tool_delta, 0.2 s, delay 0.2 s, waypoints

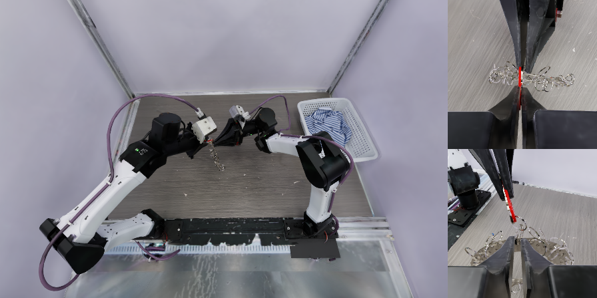R -45 638 393, -94 -7 -33, -34 2 94, 9. L -80 593 366, 67 52 53, 50 21 -84, 3. Camera 856, -2 87 49, 100 3 0

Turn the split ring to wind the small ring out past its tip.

R500500500499499499501 L501500500500500500497
